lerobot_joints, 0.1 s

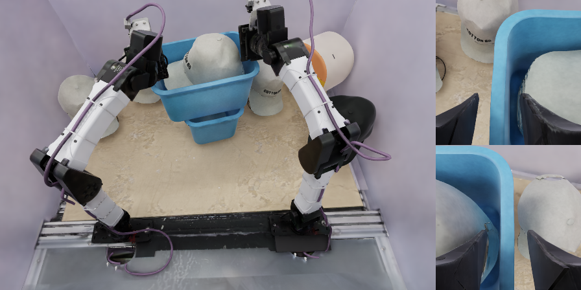R joints 20 104 118 -40 6 2, 489 -148 362, 87 19 -45, 22 -98 1, 46. L joints -31 94 108 -48 -38 -24, 416 164 358, 87 19 -46, 22 -98 2, 46. Camera -171 -28 893, 50 -1 -87, -4 -100 -1
{"right_j1.pos": 19.8, "right_j2.pos": 103.7, "right_j3.pos": 117.9, "right_j4.pos": -40.1, "right_j5.pos": 6.5, "right_j6.pos": 2.2, "right_grip.pos": 51, "left_j1.pos": -30.8, "left_j2.pos": 94.1, "left_j3.pos": 107.8, "left_j4.pos": -47.6, "left_j5.pos": -37.6, "left_j6.pos": -23.9, "left_grip.pos": 51}

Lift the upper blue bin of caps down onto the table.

{"right_j1.pos": 19.8, "right_j2.pos": 103.5, "right_j3.pos": 118.1, "right_j4.pos": -40.2, "right_j5.pos": 6.6, "right_j6.pos": 2.0, "right_grip.pos": 51, "left_j1.pos": -30.8, "left_j2.pos": 94.1, "left_j3.pos": 107.8, "left_j4.pos": -47.6, "left_j5.pos": -37.6, "left_j6.pos": -23.9, "left_grip.pos": 51}
